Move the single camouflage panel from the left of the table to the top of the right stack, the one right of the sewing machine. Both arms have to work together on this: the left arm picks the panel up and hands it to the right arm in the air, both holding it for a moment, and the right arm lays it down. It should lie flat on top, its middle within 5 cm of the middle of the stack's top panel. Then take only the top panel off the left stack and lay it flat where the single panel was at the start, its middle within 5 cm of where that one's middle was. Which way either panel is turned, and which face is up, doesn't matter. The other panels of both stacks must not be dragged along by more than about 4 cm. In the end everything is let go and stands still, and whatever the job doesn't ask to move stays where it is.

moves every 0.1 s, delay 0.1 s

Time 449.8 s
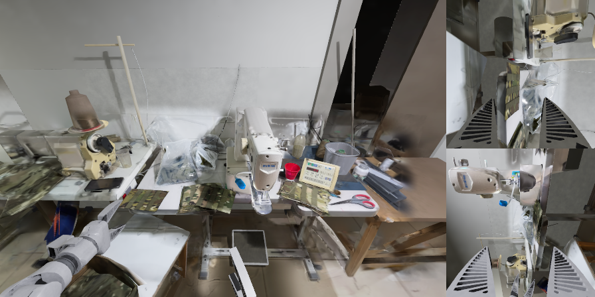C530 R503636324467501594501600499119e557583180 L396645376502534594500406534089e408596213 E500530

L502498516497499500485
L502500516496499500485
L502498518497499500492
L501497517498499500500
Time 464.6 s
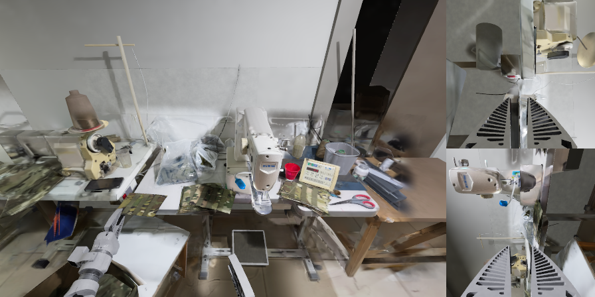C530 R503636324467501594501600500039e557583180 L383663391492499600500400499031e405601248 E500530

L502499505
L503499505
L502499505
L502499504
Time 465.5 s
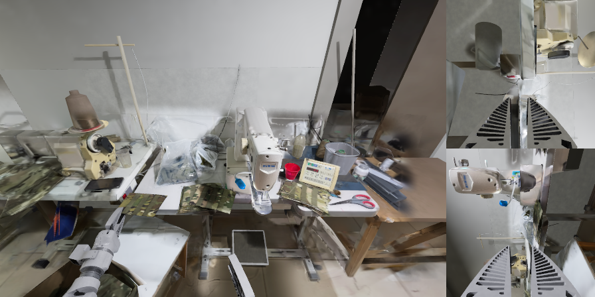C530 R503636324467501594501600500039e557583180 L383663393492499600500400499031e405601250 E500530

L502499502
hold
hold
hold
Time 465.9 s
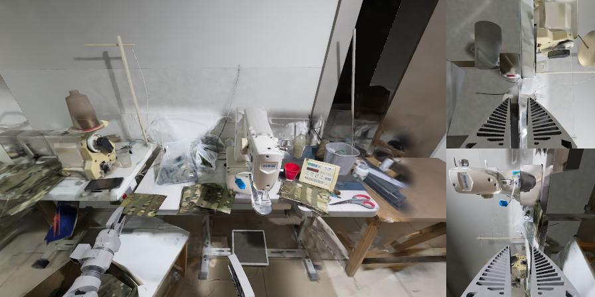C530 R503636324467501594501600500039e557583180 L383663393492499600500400499031e405601251 E500530

hold
L500500500500500500468
L500500500500500500468
L500500500500500500487
hold
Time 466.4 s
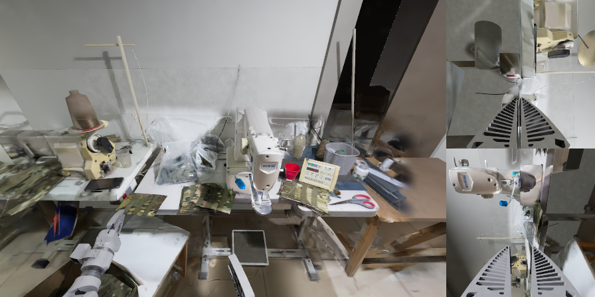C530 R503636324467501594501600500039e557583180 L383663394492499600500400499003e405601250 E500530

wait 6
L500494498
L500488497
L500478492
L502471487
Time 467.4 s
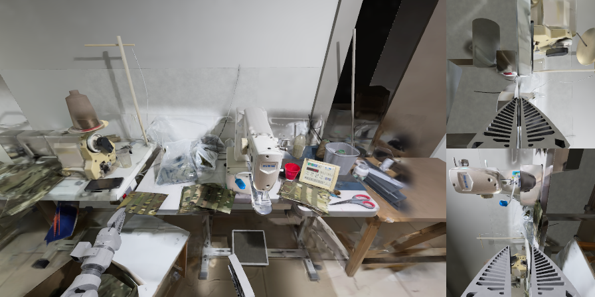C530 R503636324467501594501600500039e557583180 L385659394493499600500400499003e405601246 E500530

L509468481
L514468477
L513475479
L509482483
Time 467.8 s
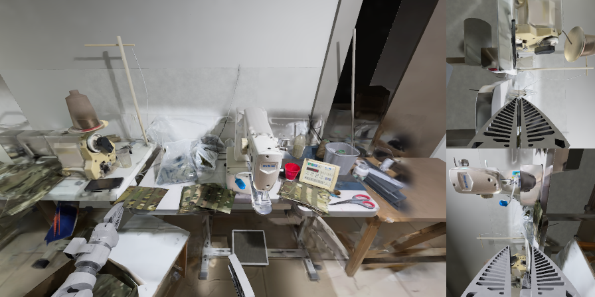C530 R503636324467501594501600500039e557583180 L390646388494499600501400499003e404600232 E500530

L502492490
L497498495
L495501498
L495500498
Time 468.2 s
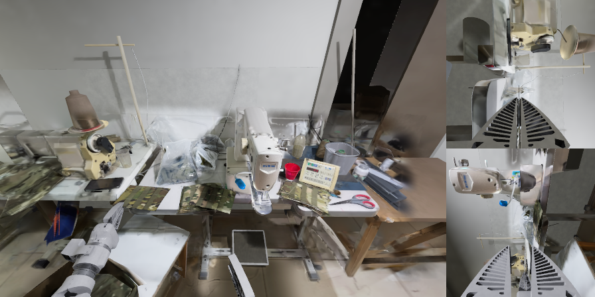C530 R503636324467501594501600500039e557583180 L392643385494499600501400499003e405599226 E500530

L495500498
L497500499
hold
hold
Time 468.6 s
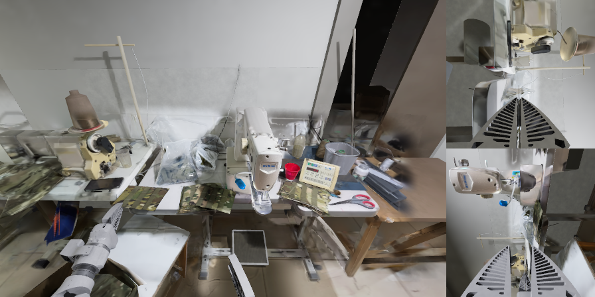C530 R503636324467501594501600500039e557583180 L391643385493499600500400499003e405599225 E500530

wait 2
L517500497500503501497e501499496
L563501486499510503497e500495485
L620502467498519504497e500490473
L652495445499524502497e499484463
L594494459499515501497e499489476
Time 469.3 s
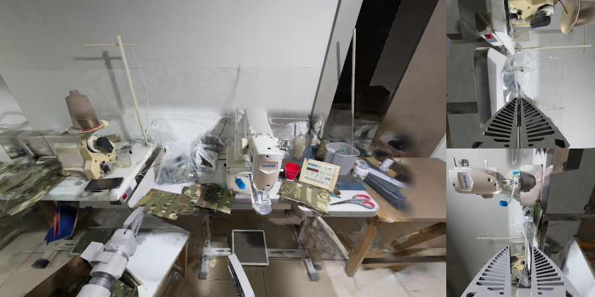C530 R503636324467501594501600500039e557583180 L424642376510500599503400500002e405597219 E500530

L586487454500513499497e499487476
L596478446501514497497e500485474
L582479450500512496497e500487478
L530489477500504499497e499492489
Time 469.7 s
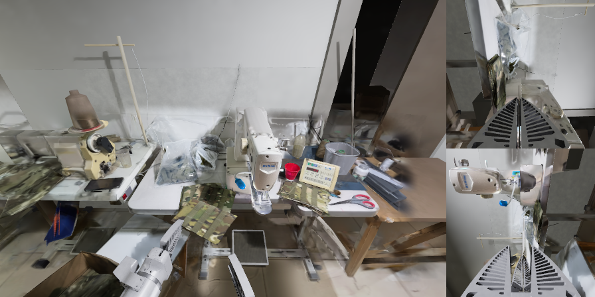C530 R503636324467501594501600500039e557583180 L462636357530499595500400499002e405592210 E500530

L507498493
L502501498
L503500499
L503500499
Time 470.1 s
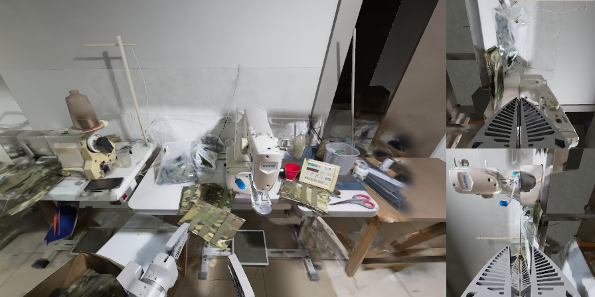C530 R503636324467501594501600500039e557583180 L466635353531499595499400499002e405590207 E500530

L503500499
L502500499
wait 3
R498500503
R496500507
R495500510500500500495
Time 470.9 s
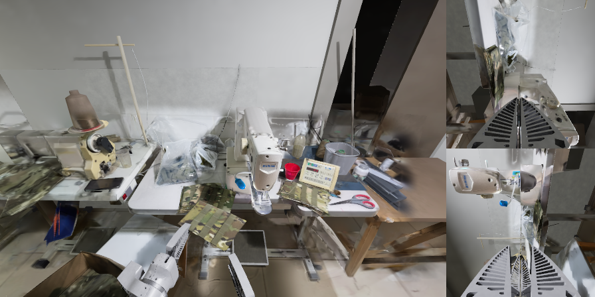C530 R503635324467500594501600500039e557584180 L467635353532499595499400499002e405590207 E500530

R494501510500500500495
R494501509
R494501508
R494500506
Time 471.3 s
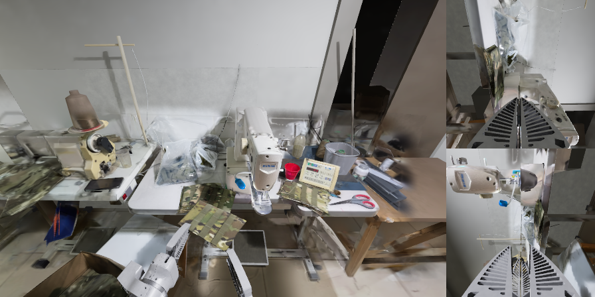C530 R501635328467500594501600500034e556586182 L467635353532499595499400499002e405590207 E500530

R495501506500499500491
R496501506500500500491
R496501505499500500495
R497501505
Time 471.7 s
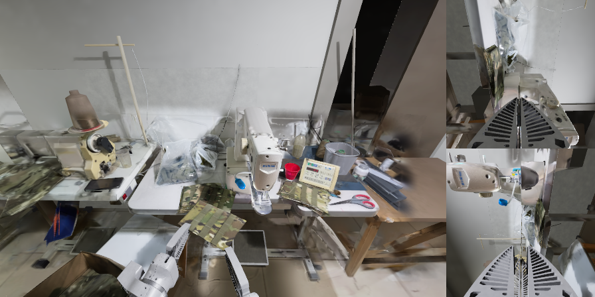C530 R500635330467500594500600500025e555587184 L467635353532499595499400499002e405590207 E500530

R497500505
R497500504
R496500504
R496501503
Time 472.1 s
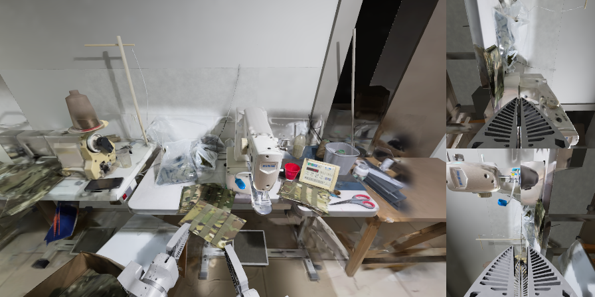C530 R500635332467500594501600500025e554588184 L467635353532499595499400499002e405590207 E500530

R496501503
R497501502
R497501502
R497501502
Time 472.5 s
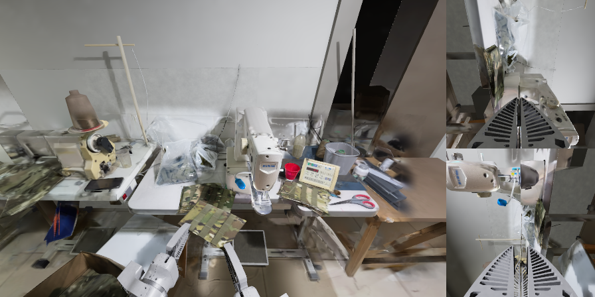C530 R499635333467500594500600500025e554589185 L467635353532499595499400499002e405590207 E500530

R497501502
R496501502
R496501502
R496501503
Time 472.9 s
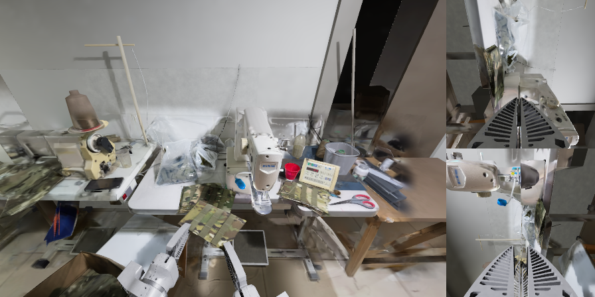C530 R499635334467500594500600500025e554589185 L467635353532499595499400499002e405590207 E500530

R496502503
R496501503
R497501502
R497501501500499500475
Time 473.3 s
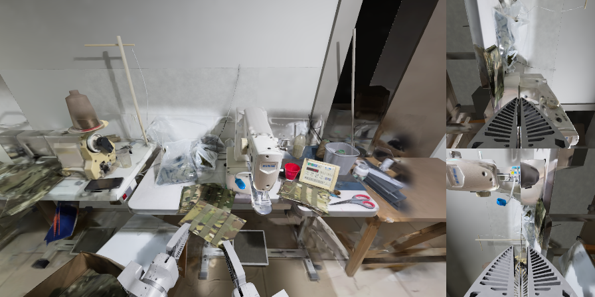C530 R499635335467500594500600500025e553590186 L467635353532499595499400499002e405590207 E500530

R498501500500500500475
R499501500500500500492
hold
hold
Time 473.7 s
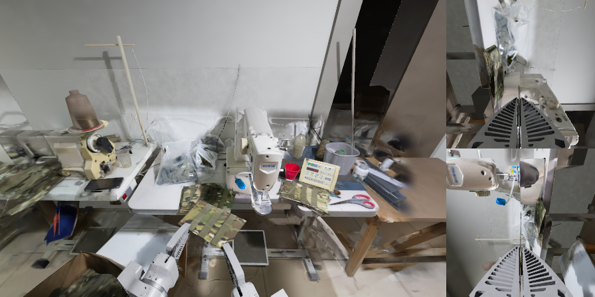C530 R498636335467500594500600500003e553590186 L467635353532499595499400499003e405590207 E500530

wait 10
L500500500500500500540
L500500500500500500540
L500500500500500500540
L500500500500500500524
L500500500500500500515
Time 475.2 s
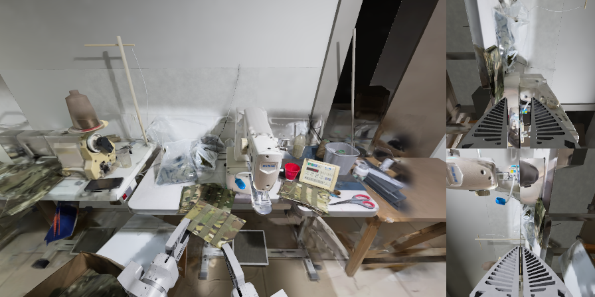C530 R498636335467500594501600500003e553590186 L466635353532499595500400499050e405590207 E500530

L500500500500500500506
hold
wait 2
L500500500500500500510
L500500500500500500510
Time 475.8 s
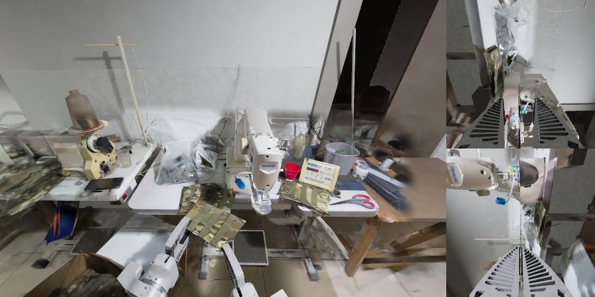C530 R498636335467500594501600500003e553590186 L466635353532499595500400499061e405590207 E500530

L500500500500500500506
hold
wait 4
L499496495
L497493490
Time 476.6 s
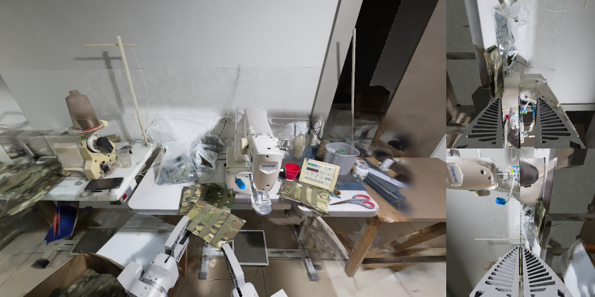C530 R498636335467500594501600500003e553590186 L467634353532499595499400499068e405590207 E500530

L492487482
L488483477
L477478476
L467474478
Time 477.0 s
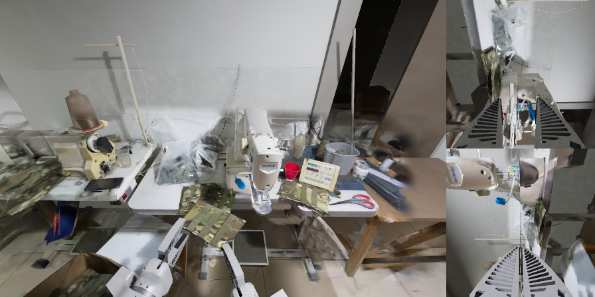C530 R498636335467500594501600500003e553590186 L463628346532499595500400499068e402583202 E500530

L473478481
L481485484
L491492491
L499498496
